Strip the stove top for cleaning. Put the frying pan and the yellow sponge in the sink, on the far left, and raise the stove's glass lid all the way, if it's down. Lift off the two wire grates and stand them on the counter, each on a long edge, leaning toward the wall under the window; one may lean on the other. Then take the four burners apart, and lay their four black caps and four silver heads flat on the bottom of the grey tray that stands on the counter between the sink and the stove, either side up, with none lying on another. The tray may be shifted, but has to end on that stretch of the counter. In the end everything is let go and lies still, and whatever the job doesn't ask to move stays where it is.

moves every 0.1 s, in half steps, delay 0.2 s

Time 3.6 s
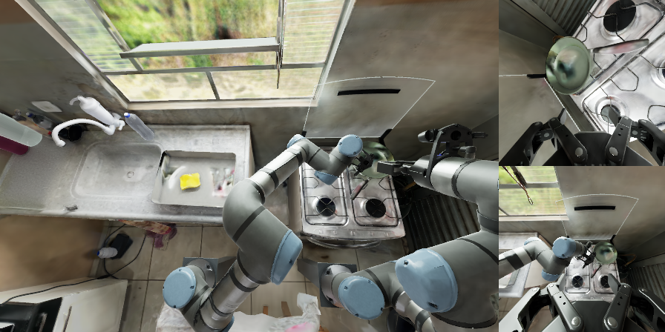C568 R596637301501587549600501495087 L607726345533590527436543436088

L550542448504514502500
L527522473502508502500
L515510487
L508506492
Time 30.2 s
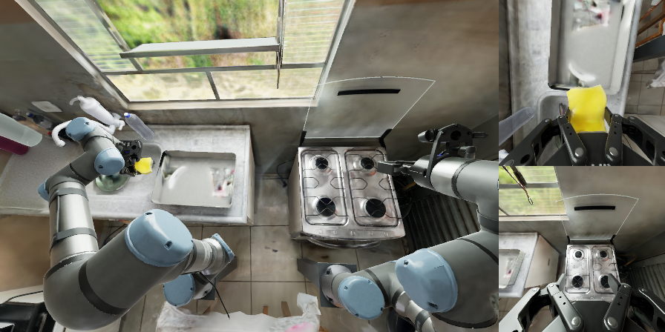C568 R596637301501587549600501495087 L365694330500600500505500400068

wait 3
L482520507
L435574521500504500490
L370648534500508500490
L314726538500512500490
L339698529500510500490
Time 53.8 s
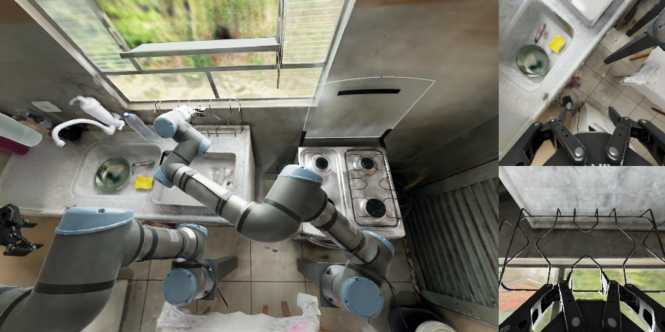C568 R426685398503567574400500504061 L297675256500600500561500421088

R501532520
R503534522
R503532520
R503534520
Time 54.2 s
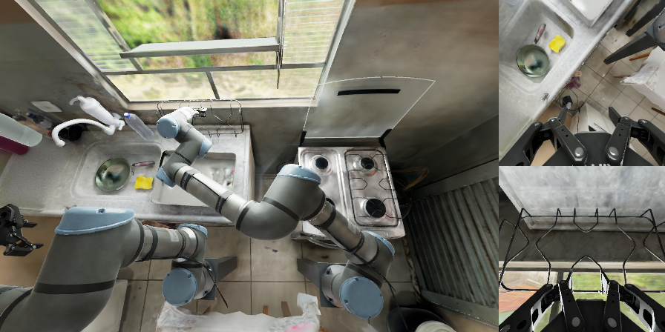C568 R426689400503567574400500504061 L297675256500600500561500421088

R503536520
R501534520
R501536520
R501538520
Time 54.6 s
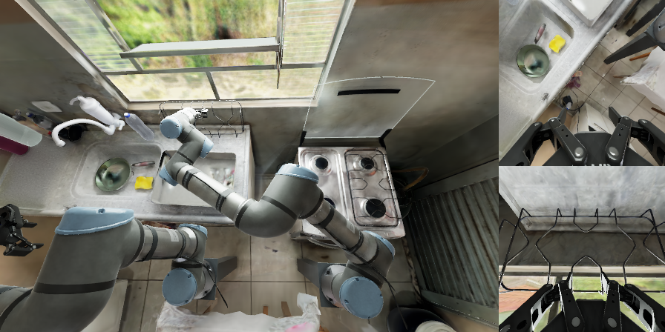C568 R426694402503567574400500504061 L297675256500600500561500421088

R501532516
R501522512498500500517
R502512508498500500517
R502506506498500500517
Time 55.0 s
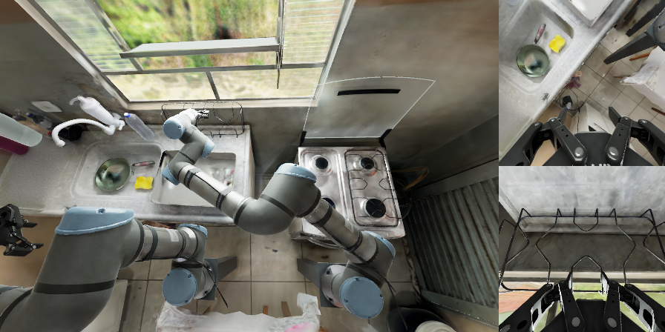C568 R426698404503567574400500504061 L297675256500600500561500421088

R502502504500500500517
R502500502500500500515
hold
hold
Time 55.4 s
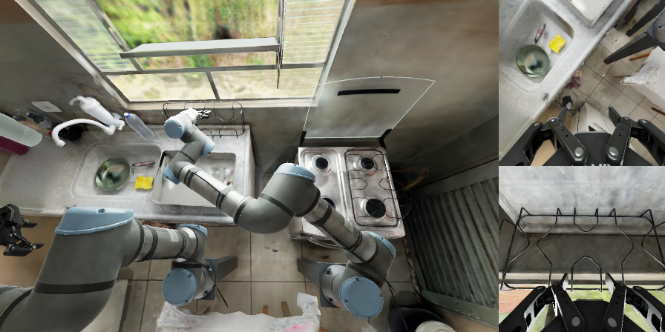C568 R426699405503568574400500504078 L297675256500600500561500421088

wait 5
R499482480
R498464462
R515432433498504502509
R532406411496508506509
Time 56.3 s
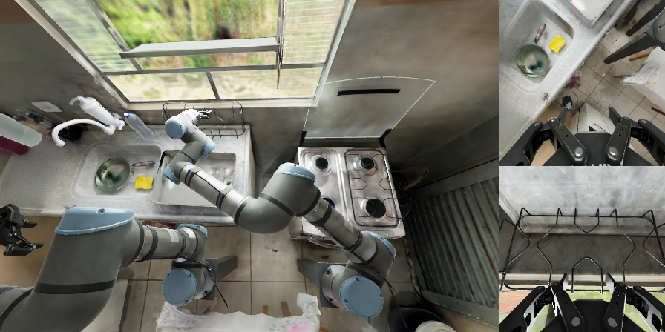C568 R426700405503568573400501504078 L297675256500600500561500421088

R564394403492512510509
R591390400487518513509
R610390401485520515500
R591416424487518513500
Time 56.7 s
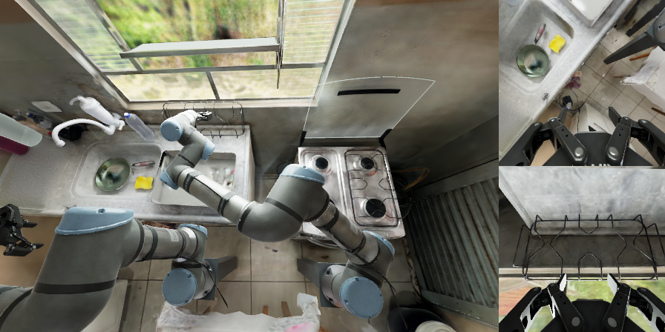C568 R430690396504569572400499506086 L297675256500600500561500421088

R597416426487518513500
R603416426487520515500
R616408421485522517500
R626400413485524519500
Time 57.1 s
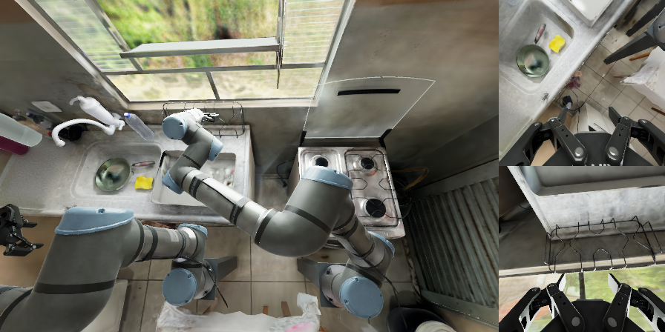C568 R441679386505573568401494514087 L297675256500600500561500421088

R599420432487518513500
R601418430487518513500
R605416427487520515500
R616408421485522517500
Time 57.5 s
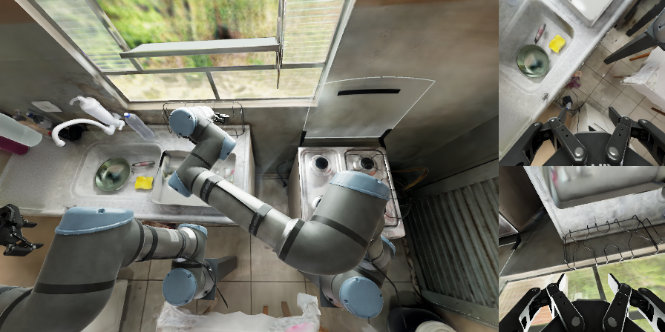C568 R455668376506577563404488523087 L297675256500600500561500421088

R624402413483524517500
R597422432487518513500
R599422430487518513500
R591430438487516513500
